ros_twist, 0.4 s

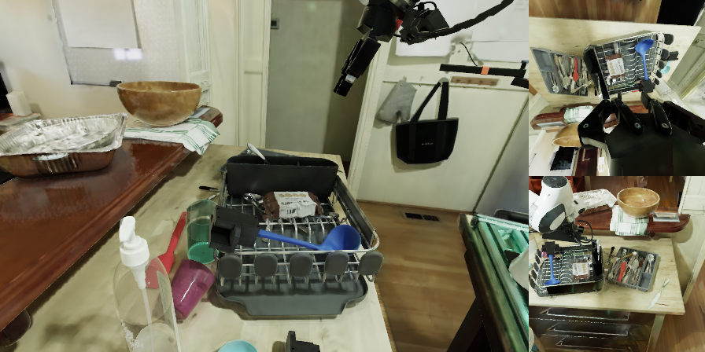R 479 17 366, 32 23 -92, -30 94 14, 45. Camera 382 615 452, 36 -82 -45, -91 -42 4

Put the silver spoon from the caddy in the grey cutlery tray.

twist: {linear: {x: 0.125, y: -0.037, z: -0.066}, angular: {x: -0.02, y: -0.23, z: 0.03}}
gripper: {position: 0.045}
